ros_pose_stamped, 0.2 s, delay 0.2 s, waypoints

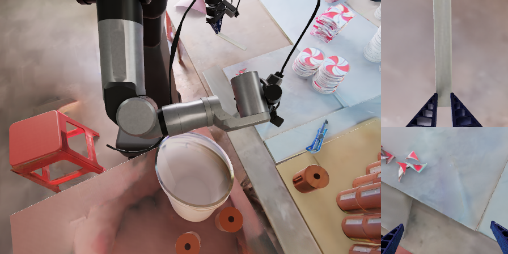R 376 -273 165, 34 47 -82, 81 -59 0, 103. L 229 227 62, 21 -17 -96, -60 -80 1, 17. Camera 186 -665 850, -7 42 -91, 100 6 -5
right_pose: {position: {x: 0.3757, y: -0.2727, z: 0.1648}, orientation: {x: -0.849, y: -0.433, z: -0.268, w: 0.138}}
right_gripper: {position: 0.1034}
left_pose: {position: {x: 0.2286, y: 0.2274, z: 0.0625}, orientation: {x: 0.939, y: -0.315, z: 0.127, w: 0.046}}
left_gripper: {position: 0.0175}

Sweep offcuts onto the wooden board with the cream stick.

right_pose: {position: {x: 0.3760, y: -0.2732, z: 0.1647}, orientation: {x: -0.849, y: -0.434, z: -0.268, w: 0.139}}
left_pose: {position: {x: 0.2810, y: 0.1862, z: 0.0649}, orientation: {x: 0.904, y: -0.404, z: 0.127, w: 0.055}}
left_gripper: {position: 0.0000}
